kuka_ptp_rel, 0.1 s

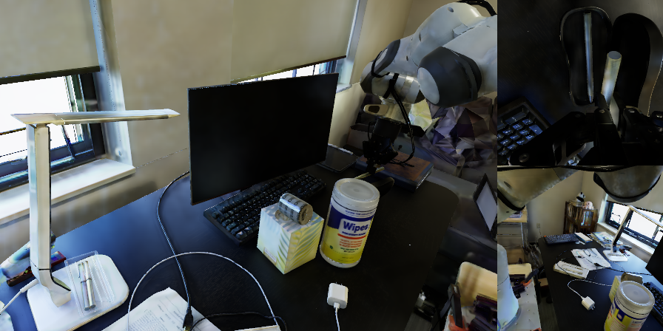R joints -24 54 -39 -80 45 101 -132, 440 -477 121, 1 36 -93, -86 48 17, 10. Camera 235 516 616, 50 -72 -48, -80 -60 7

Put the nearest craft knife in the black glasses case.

PTP_REL {A1 -1.50, A2 2.03, A3 0.64, A4 2.74, A5 0.44, A6 -1.25, A7 0.08}
GRIP(0.3)
